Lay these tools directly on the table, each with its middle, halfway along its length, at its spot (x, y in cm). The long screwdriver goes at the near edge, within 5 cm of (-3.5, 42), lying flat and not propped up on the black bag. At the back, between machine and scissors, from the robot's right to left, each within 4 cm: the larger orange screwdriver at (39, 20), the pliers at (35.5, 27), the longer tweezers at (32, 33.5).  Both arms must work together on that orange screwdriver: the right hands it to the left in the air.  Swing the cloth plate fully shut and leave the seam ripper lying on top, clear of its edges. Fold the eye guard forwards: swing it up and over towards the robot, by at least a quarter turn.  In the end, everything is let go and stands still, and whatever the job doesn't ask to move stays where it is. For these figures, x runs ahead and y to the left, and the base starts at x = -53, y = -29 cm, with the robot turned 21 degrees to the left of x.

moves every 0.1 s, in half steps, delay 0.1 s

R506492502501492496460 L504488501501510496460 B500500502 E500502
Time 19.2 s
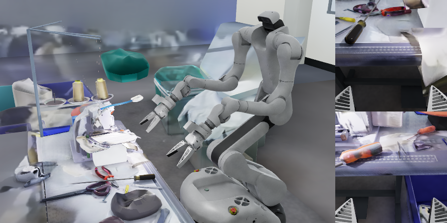C521 R464722764432567471465505593119e605661808 L506723655432567469461503592119e649661697 E500533

R514484503505482491460 L505476504503518493460
R524466511512464485460 L514454497504536484460
R531452520516450480472 L523442496505552476460
R527446553527440480482 L550436466497562469465
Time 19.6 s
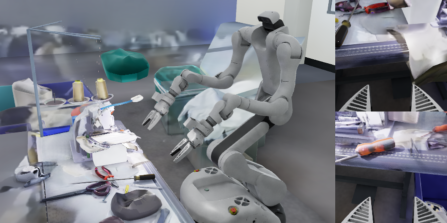C521 R470718763445574462447505585057e596659818 L509718660433573487482501598053e648654683 E500533

R526444572532432482500 L566440450494570466488
R515444600539432487500 L587454424488572465500
R506442607539432494500 L589454408484570470500
R504436600539430500500 L589460425478570472500
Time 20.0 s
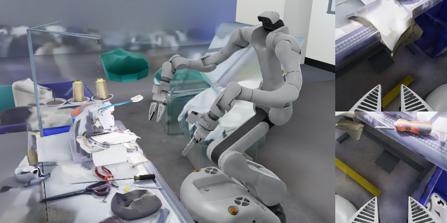C521 R481713772475588459415501553045e575645843 L524712659452587515529500596029e646627653 E500533

R503436593539430504500 L582460444475572475500
R516440577537430510500 L578468481474574479500
R528446562535428514500e483420549 L577476502473574481500e488414482
R549462551535426516500e502428556 L572490524474568484500e494416483
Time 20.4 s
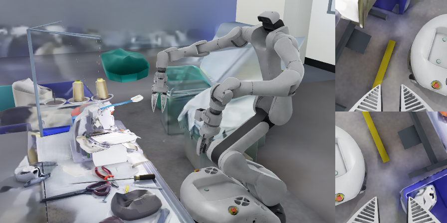C521 R488704790493597478400494503045e564625857 L547709649481597518574502567029e641606645 E500533

R542454546532428523500 L551472518475560493500
R562466539529426526500 L530476516481542499500
R579480535529426526500 L519484512487528499500
R578492532523434524500 L514496508494514500500
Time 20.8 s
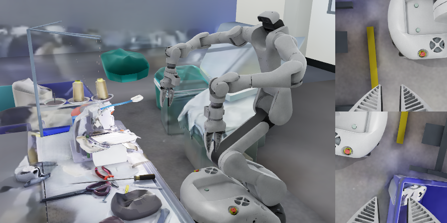C521 R501697801483599498419485443045e568612870 L562708653497600506596501529029e641593643 E500533

R572496524517442524500 L496490500
R554498521512460518500 L497496497
R541500516507474509500 Le492476499
R546530520505486498500 Le490478498
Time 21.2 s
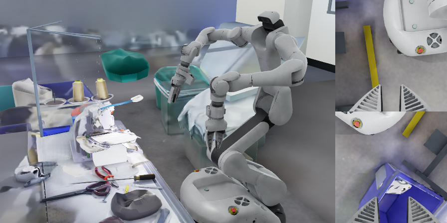C521 R508692803466594499447480418045e578606880 L564709653498600505597501525029e641591642 E500533

R545540522505492493500e522512509 L481480493
R538540519505498491500
R516518508 L509508505
R502502501e494494500 L505506504
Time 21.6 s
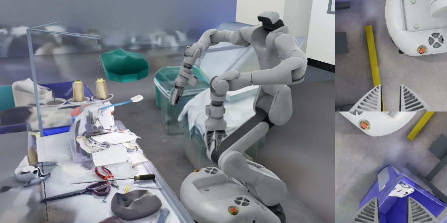C521 R514696805468595500450483415045e583609882 L562707653497600504597502525029e641589642 E500533

R500500500e494490500 L497498501
R493492497
hold
hold
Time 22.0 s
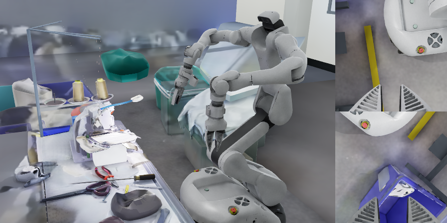C521 R514696805467594500450483415045e582608882 L562707653497600504597502525029e640589642 E500533

B504503499
B508505497
B512508496
B516510496
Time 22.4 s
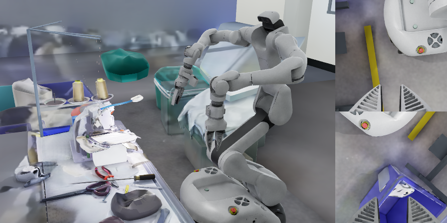C521 R513696805467595500450483415045e582608881 L562707653497600504597502524029e640589642 E500533

B518512495
B518512495
B519513495
B519513495
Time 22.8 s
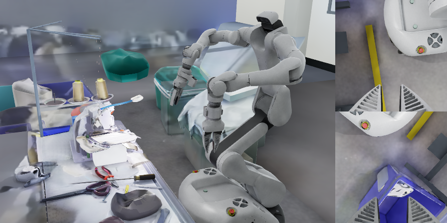C521 R511696803468595501449483416045e580608878 L558707650497600504597502524029e636589638 E500533

B519513495
B519513495
B519513495
B519512495
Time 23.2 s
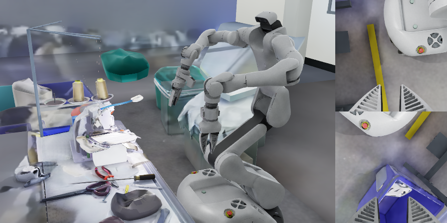C521 R509696799468595501448483416045e579608875 L554708646497600504597502523029e632589634 E500533

B519512495
B519512495
B519513495
B519513495
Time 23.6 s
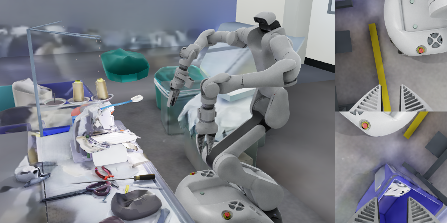C521 R507696797468595501447483417045e577608871 L551708643497600504598502522029e628589630 E500533

B519513495
B519513495
B519513495
B519513495
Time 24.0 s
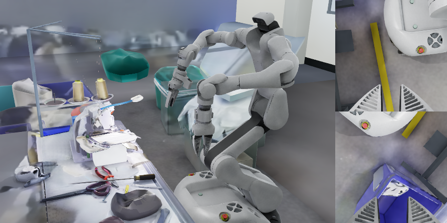C521 R504696794468595501447483417045e575608868 L546708640497600504598502521029e624589626 E500533

B519513494
B519513494
B519513495
B519512495
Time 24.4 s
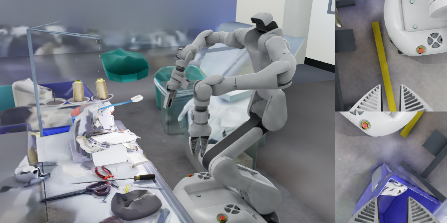C521 R501696791468595502446483418045e573608864 L542708636497600504598502520029e619589621 E500533

B519512495
B519512495
B519513495
B519513495
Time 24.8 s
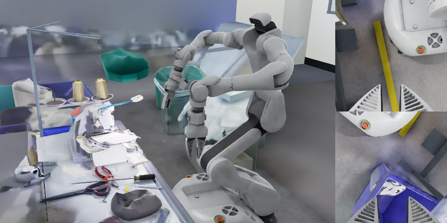C521 R498696788468595502445483418045e571608860 L537708633497600504598502519029e615589617 E500533

B519513495
B519513495
B519513495
B519513495
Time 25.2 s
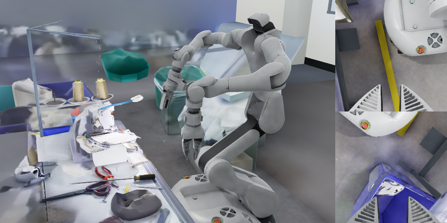C521 R496696785468595503444483419045e569608856 L533708629497600504598502518029e610589613 E500533

B519513495
B519513495
B519513495
B519513495
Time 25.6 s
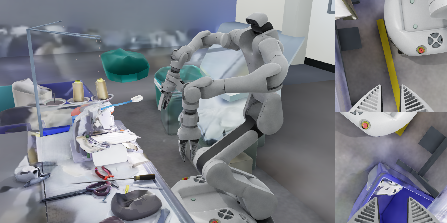C521 R493696782468595503443483419045e567608853 L529708627497600504599502517029e606589610 E500533

B518513495
B518513495
B518513495
B519512495
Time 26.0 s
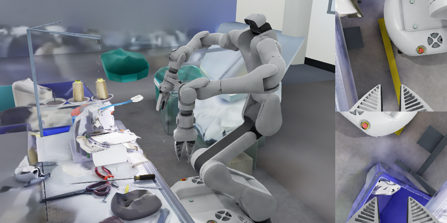C521 R490696779468595503442483420045e565608849 L524708623497600504599502516029e601589605 E500533

B519512494
B519512494
B519513495
B519513495
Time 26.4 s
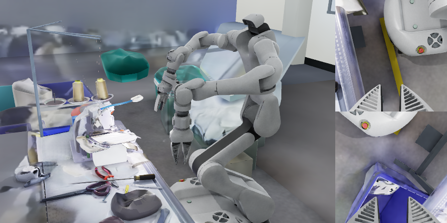C521 R487696777468595504441483421045e563608846 L520708620497600504599502515029e597589601 E500533

B519513495
B519513495
B519513495
B519513495
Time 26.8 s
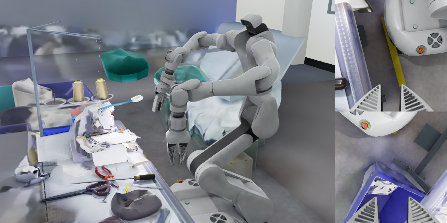C521 R484696774468595504441483421045e561608842 L516708617497600505599502514029e592589597 E500533

B519513495
B519513495
B519513495
B519513495
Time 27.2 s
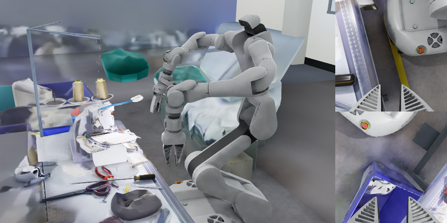C521 R482696771468595504440483422045e559608839 L512708614497600505599502513029e588589594 E500533

B519513495
B519513494
B518513495
B518513495
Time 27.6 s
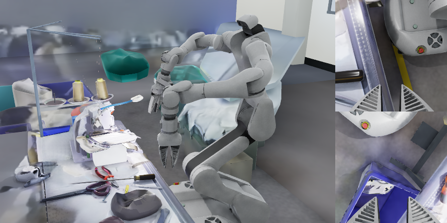C521 R479696768468595505439483423045e557608835 L507708611497600505599502512029e583589590 E500533

B518513495
B519513495
B519513495
B519513495
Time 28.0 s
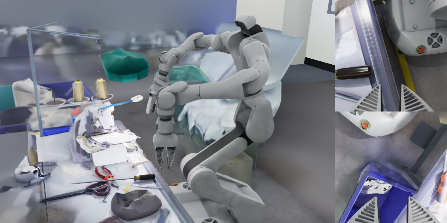C521 R476696766468595505438483423045e555608832 L503708608497600505599502511029e579589586 E500533

B519513495
B519513495
B519513495
B519513494
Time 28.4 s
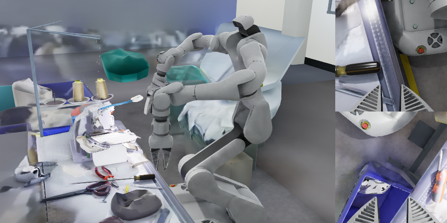C521 R473696763468595505438483424045e552608829 L498708605497600505600502510029e574589583 E500533

B519513494
B519513495
B518513495
B518513495
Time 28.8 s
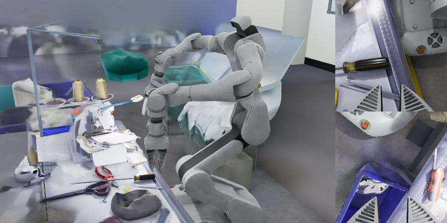C521 R470696760468595505437483424045e550608825 L493708602497600505600502508029e568589579 E500533

B518513495
B519513495
B519513495
B519513495
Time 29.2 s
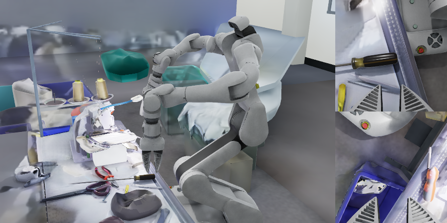C521 R467696758468595506436483425045e548608821 L488708599497600505600502508029e563589575 E500533

B519513495
B519513495
B519513495
B519513495
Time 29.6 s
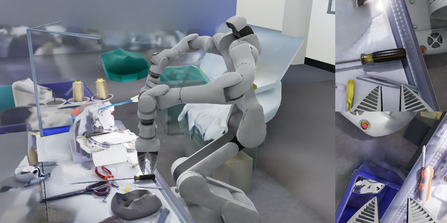C521 R464696755468595506435483426045e545608818 L484708597498600505600502507029e559589572 E500533

B519513495
B518513495
B518513495
B518513495
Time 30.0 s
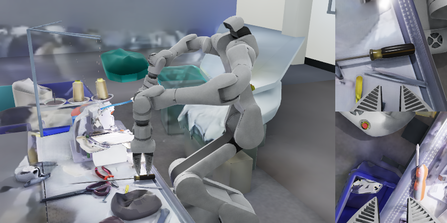C521 R461696753468595506434483426045e543608814 L479708594498600505600502505029e554589568 E500533

B518513495
B519513495
B519513495
B519513495
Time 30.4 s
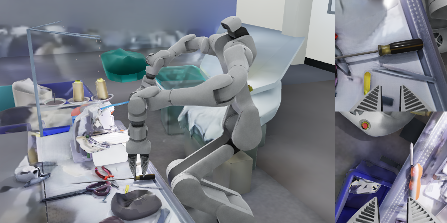C521 R458696750468595507434483427045e540608811 L474708591498600505600502504029e549589565 E500533

B519513495
B519513494
B519513495
B518513495
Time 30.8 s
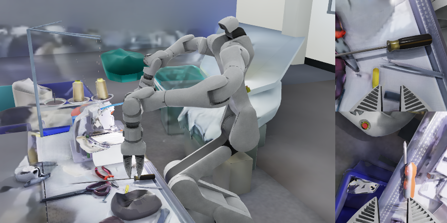C521 R455696748468595507433483428045e538608808 L470708589498600505600502504029e544589562 E500533

B518513495
B518513495
B519513495
B519513495
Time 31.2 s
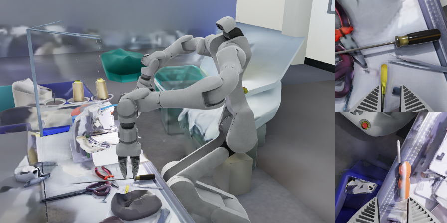C521 R452696745468595507432483428045e535608805 L465708586498600505600502502029e539589558 E500533

B515511496
B510508497
B506505499
B504504499
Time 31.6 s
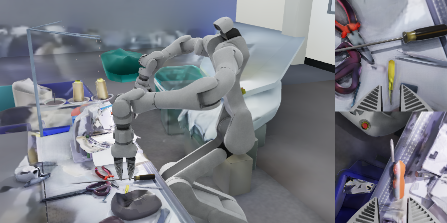C521 R449696743469595508432483429045e533608802 L461708584498600505600502502029e535589555 E500533

hold
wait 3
L503528510500502498500
L503556521
L505560523500504498500
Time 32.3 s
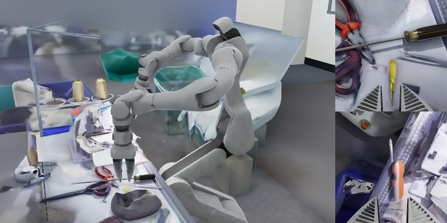C521 R449696743469595508432483429045e533608802 L461711584498600505600502502029e533590555 E500533

L504548519
L502536512e483500508
L503530510e485494508
L485506506
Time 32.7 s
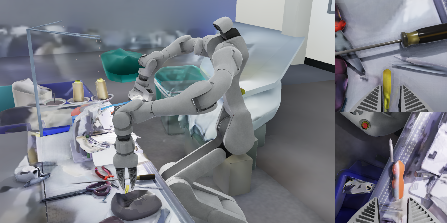C521 R449696743469595508432483429045e533608801 L463721587500600505600500500029e530593557 E500533

L493508505
L499510506
L503512506
L503510506e492490503
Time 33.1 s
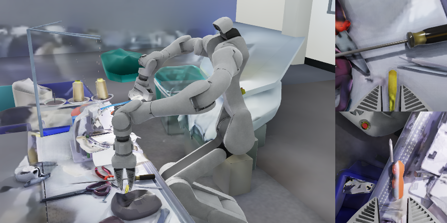C521 R449696743469595508432483429045e533608801 L461722588499600505600501501029e528593558 E500533

L503508504e492486503
L492498503
L494498503
L499500504
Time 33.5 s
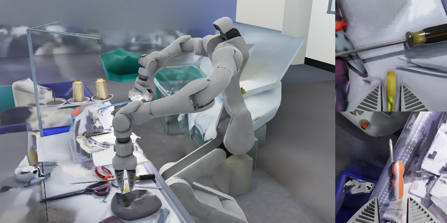C521 R449696743468595508432483429045e533608802 L461724588499600505600501501029e527592559 E500533

L499500504
L499500504
hold
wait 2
L500500502500502500471
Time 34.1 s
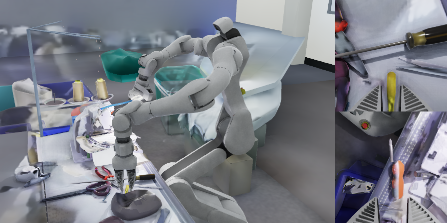C521 R449696743468595508432483429045e533608802 L461723588499600505600501500029e527592559 E500533

L500500500500502500471
L500500498500500500489
L500500498500500500489
L500500498500500500489
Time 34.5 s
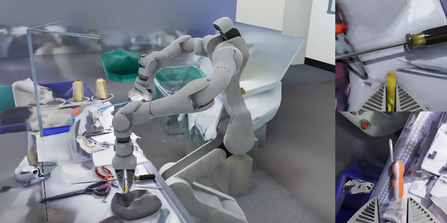C521 R449696743468595508432483429045e533608802 L461723588499600505600501499013e527591559 E500533

L500486498
L500472500
L498446514500492498490
L495428524499482496490
L490418543501460490490
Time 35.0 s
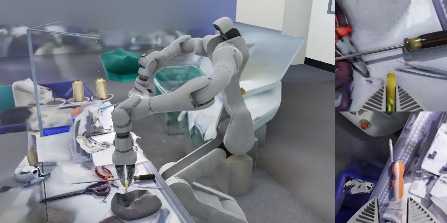C521 R449696743468595508432483429045e533608801 L462718589500600505600500502013e528589558 E500533

L487416563502444486490e452458528
L488416571504438484490e445454537
L476406569504438486490
L477416567506438487490
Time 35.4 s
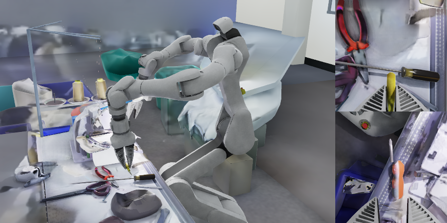C521 R449696743468595508432483429045e533608801 L461699604509599510590488542013e519581563 E500533

L482428574510438487490
L482446576510438485490
L463436580512428487490e457390565
L442434597513416490490e459412563
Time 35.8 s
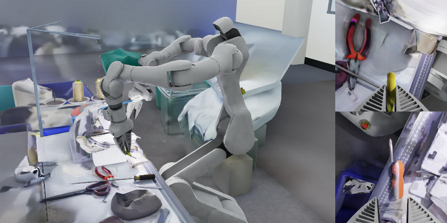C521 R449696743468595508432483429045e533608801 L460690618513597520569477568013e513574570 E500533

L432436614518402488490e463426562
L420446632520392487490e470440555
L401452648524380487490e478454541
L392458645524374487490e488466527
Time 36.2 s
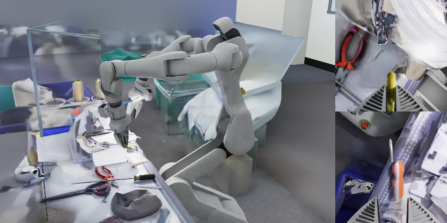C521 R449696743468595508432483429045e533608801 L457687630511595529552470580013e509568574 E500533

L387464634524370487490e496478512
L401488606516384484490e495496509
L425516575511402479490
L457534537505430480490
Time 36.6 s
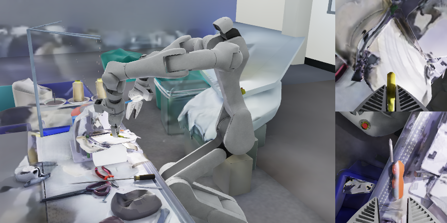C521 R449696743468595508432483429045e533608801 L444683652497590543522458588012e508566576 E500533

L484540512500464486490
L499524504499492496490
L501508504
L502504502
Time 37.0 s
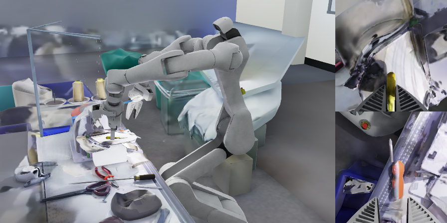C521 R449696743468595508432483429045e533608801 L437688657491590543491456589012e506568578 E500533

L506504503
L504502503
L504502503
L504502503
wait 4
L500500500500500500514
L500500500500500500508
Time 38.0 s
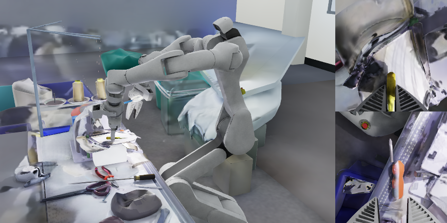C521 R449696743468595508432483429045e533608801 L437688658491590543491456589013e506568578 E500533

L500500500500500500506
hold
hold
hold
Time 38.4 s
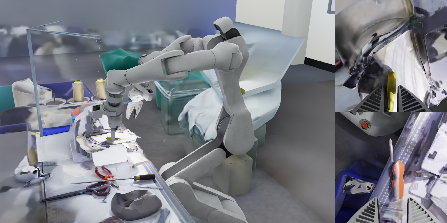C521 R449696743468595508432483429045e533608801 L437688658491590543491456589020e506568578 E500533

L503486492
L504472484
L510474457506502501500
L517484432510504501500
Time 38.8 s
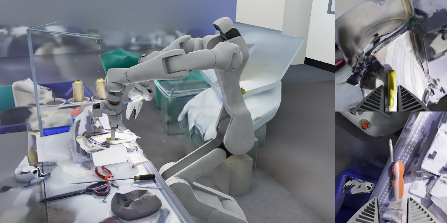C521 R449696743468595508432483429045e533608801 L438685655492589544491456589020e508568576 E500533

L517512422512504502500
L518536428516506502500
L514558457514504500500e508556483
L508566483510502497500
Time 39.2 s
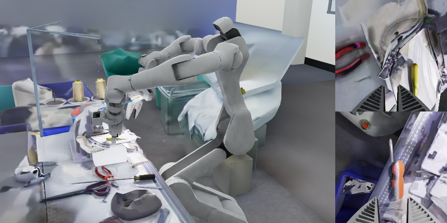C521 R449696743468595508432483429045e533608801 L441688642491585552496448585020e513572569 E500533

L520550513506502497500
L528522534
L524502548
L525498552
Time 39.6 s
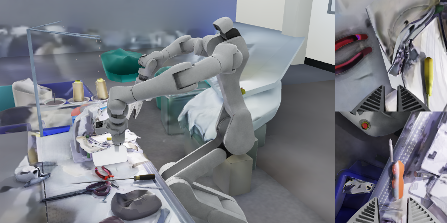C521 R449696743468595508432483429045e533608801 L445696645493583555496445583020e513578568 E500533

L521498555
L519498555
L512498548e500514500
L509498540e498514502
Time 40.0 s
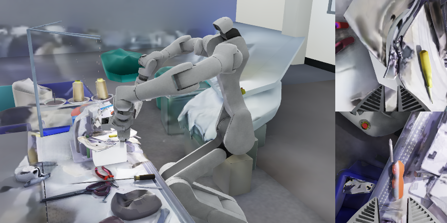C521 R449696743468595508432483429045e533608801 L449696656493583555496445583020e514578568 E500533

L506500531
L503498525
L500498514
L499498506
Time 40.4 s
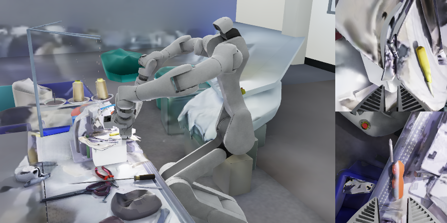C521 R449696743468595508432483429045e533608801 L451696662493583555496444583020e514580568 E500533

hold
hold
L501486494502500500512
L502474488502500500512
L515474464494502501507
